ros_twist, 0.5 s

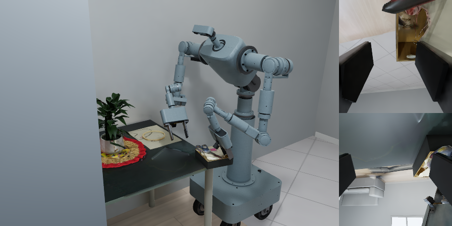R 405 69 116, 14 63 -76, -98 22 0, 87. L 263 329 72, -42 11 -90, -24 -97 -1, 50. Camera 1384 1421 873, -52 -78 -34, -83 56 0

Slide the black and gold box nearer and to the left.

right_twist: {linear: {x: 0.000, y: 0.000, z: 0.000}, angular: {x: 0.00, y: 0.00, z: 0.00}}
right_gripper: {position: 0.086}
left_twist: {linear: {x: 0.018, y: -0.006, z: 0.035}, angular: {x: -0.01, y: -0.01, z: 0.00}}
left_gripper: {position: 0.050}
